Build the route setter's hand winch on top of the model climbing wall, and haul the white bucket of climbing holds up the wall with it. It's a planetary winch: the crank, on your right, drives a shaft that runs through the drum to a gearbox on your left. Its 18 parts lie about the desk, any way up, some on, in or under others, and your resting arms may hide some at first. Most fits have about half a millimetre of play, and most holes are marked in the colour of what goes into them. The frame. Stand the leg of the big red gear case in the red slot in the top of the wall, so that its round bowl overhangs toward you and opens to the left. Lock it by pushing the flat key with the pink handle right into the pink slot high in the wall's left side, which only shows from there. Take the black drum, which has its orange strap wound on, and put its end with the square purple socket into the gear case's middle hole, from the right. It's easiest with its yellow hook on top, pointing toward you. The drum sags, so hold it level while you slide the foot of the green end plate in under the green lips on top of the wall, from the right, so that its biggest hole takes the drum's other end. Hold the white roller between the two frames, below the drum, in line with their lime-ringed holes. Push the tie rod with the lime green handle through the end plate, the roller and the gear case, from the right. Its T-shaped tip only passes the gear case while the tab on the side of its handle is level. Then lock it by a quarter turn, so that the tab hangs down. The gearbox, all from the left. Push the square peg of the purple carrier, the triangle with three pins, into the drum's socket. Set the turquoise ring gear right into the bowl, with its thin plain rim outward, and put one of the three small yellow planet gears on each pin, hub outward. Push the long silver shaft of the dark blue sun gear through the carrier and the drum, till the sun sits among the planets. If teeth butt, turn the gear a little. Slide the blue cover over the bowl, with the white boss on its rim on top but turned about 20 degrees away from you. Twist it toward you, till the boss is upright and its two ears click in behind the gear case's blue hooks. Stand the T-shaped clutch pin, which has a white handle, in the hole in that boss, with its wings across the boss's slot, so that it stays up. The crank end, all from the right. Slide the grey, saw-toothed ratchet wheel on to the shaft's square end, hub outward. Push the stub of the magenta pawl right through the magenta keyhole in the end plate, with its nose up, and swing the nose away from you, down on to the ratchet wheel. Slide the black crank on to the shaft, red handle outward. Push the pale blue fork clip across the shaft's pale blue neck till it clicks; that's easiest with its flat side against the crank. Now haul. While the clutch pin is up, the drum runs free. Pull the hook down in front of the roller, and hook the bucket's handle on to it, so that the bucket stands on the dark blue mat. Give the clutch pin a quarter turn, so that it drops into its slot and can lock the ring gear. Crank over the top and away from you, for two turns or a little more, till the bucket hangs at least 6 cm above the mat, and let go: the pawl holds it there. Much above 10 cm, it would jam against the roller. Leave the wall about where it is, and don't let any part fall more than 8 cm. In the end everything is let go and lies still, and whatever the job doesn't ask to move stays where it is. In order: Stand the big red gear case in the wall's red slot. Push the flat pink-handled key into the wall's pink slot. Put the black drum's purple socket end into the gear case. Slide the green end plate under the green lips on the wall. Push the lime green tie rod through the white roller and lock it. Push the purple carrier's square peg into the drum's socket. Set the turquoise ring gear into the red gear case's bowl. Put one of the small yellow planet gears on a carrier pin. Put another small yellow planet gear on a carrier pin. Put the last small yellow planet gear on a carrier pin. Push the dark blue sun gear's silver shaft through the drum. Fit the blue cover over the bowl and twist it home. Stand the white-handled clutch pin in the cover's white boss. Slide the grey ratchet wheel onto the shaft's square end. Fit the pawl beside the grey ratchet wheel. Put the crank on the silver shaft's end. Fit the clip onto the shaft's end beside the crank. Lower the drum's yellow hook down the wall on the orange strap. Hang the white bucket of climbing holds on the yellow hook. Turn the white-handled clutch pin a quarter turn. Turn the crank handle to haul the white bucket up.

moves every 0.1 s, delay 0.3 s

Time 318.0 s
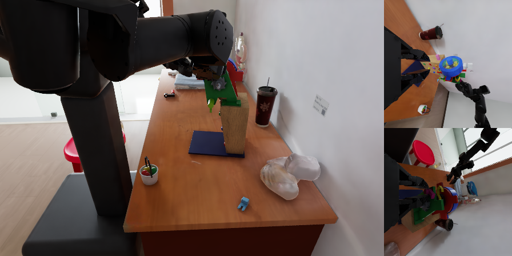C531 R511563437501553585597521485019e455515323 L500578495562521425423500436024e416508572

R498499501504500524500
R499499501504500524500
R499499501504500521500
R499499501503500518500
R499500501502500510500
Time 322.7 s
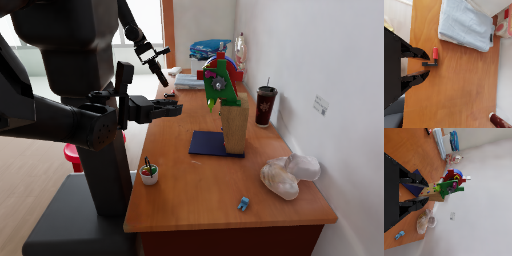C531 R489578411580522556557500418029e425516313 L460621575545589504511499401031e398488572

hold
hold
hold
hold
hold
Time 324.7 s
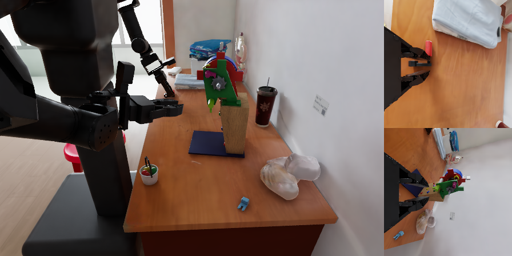C531 R489578411580522556557500418029e426516313 L467636575546589504510499401031e408501573

L496501500
L497501500
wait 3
L500500501500499500494
L500500500500499500494
L500500500500500500487
L500500500500500500487
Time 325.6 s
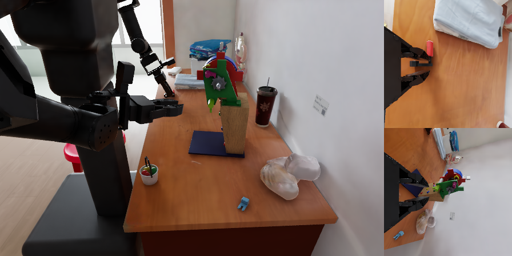C531 R489578411580522556557500418029e426516313 L466636575546589504511499401030e408501573

L500500500500500500487
L500500500500500500489
L500500500500500500491
L500500500500500500492
L500500500500500500493
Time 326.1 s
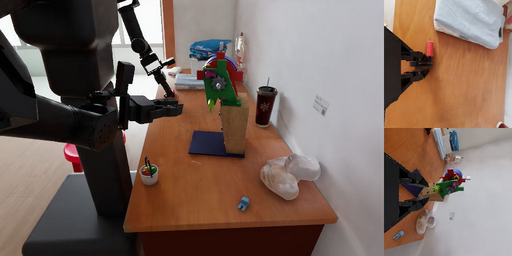C531 R489578411580522556557500418029e426516313 L466636575546589504511499401014e408501573

L500500500500500500495
L500500500500500500495
L500500500500500500504
hold
hold
hold
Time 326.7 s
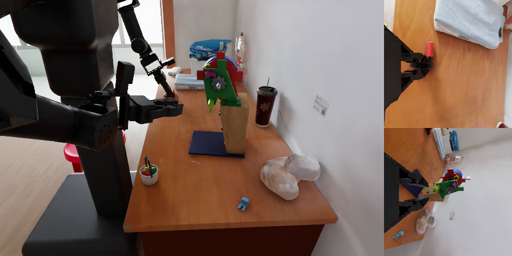C531 R489578411580522556557500418029e426516313 L466636575546589504511499401010e408501573

R499490505499497495510 L500491500
R498481510499494490510 L500482500
R498467515499490484508 L505470493497500498500
R497458520499487480500 L508462484493500497500
R496450524499485476500 L510458469486501496500
R496445526499483474500 L513456457481501496500
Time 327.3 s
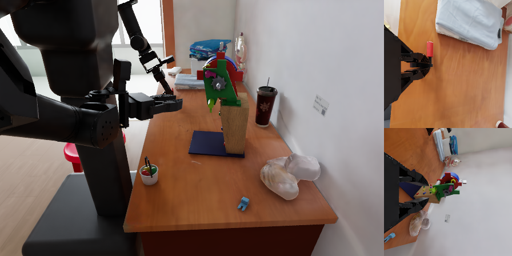C531 R488572414578514561562493422037e426515312 L464632575545589503511498401010e405497573

R497449523499485476500 L512458451479501495500
R497455521499487478500 L512459448478502494500
R497466516499490484500 L507462447477502495500
R499475511499493488500 L507462447477501495500e484495495
R499487506500496494500 L505463447477501495500e484499495
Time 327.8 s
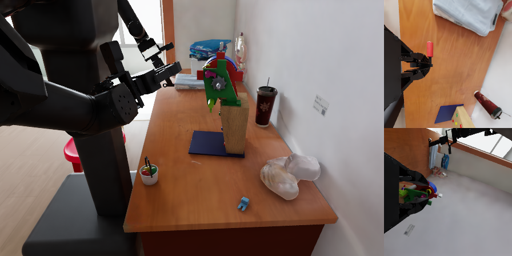C531 R486548426559486580572463441039e429512312 L468611555550583476509468406010e395485571

R500495502 L505462446476501495500
R499499501 L503463446477502496500
L503463446477502495500
L503463446476501495500
L504463446476501496500
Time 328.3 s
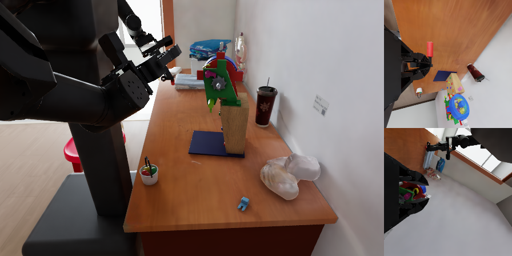C531 R485540430549479585571453447039e431512312 L470592527555561443502430428010e389483570

L506463445476502496500
L508462446476502495500
L511463446477502495500e516524506
L513463446477502496500e522528506
L517461447476503495500
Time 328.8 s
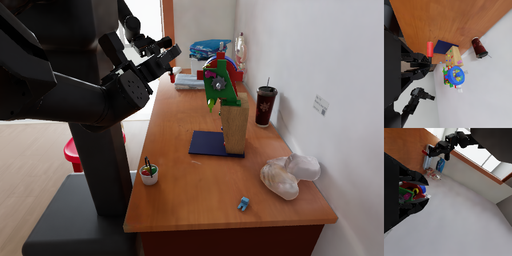C531 R485539430549479585571453447039e431512312 L472573500557527422494407464010e392487571

L518462448477503495500
L521465449478502496500
L523465450478502496500
L527465452478503496500
L530466453479503495500
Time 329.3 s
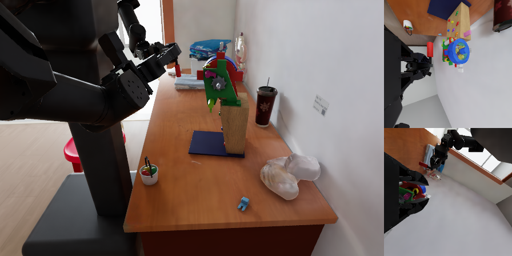C531 R485539430549479585571453447039e431512312 L480554474556488418486401505010e408502573

L531470460482502495500
L528474465485502496500
L521481475489501497500
L516485482492501498500
L509493491496500499500
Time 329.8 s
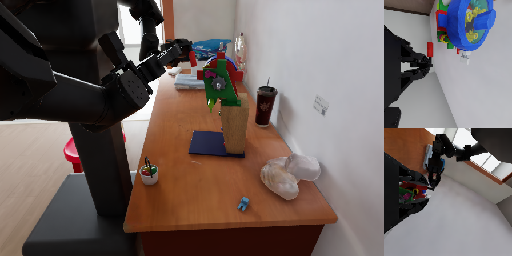C531 R485539430549479585571453447039e431512312 L495538452551456426481411541010e437519565

L503497497
L500499500
L500499499
hold
hold
